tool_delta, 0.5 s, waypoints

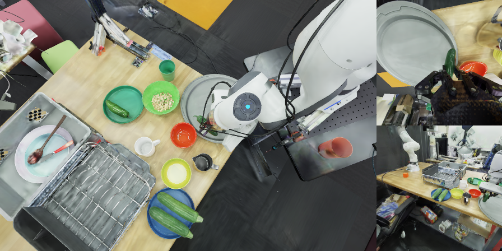R 76 777 232, -18 97 14, -70 -2 -72, 31. Camera 854, 0 96 28, 100 0 0

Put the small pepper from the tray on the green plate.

R486500483502498498499
